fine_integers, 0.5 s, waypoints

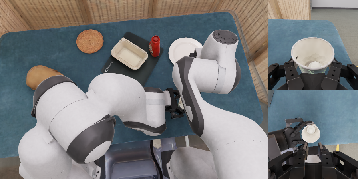R 296 -268 243, -18 1 -98, -3 -100 0, 22. L 278 -258 90, 5 -86 -50, -100 -7 1, 62. Camera 51 -2 1077, 30 -2 -95, -5 -100 0
29599,-26801,24260,-31222,511,2894,2248,27798,-25845,8993,16513,-15321,9392,6151

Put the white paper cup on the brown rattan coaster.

29608,-26803,24256,-31221,511,2894,2260,30300,-22806,13894,16615,-15268,9477,6200
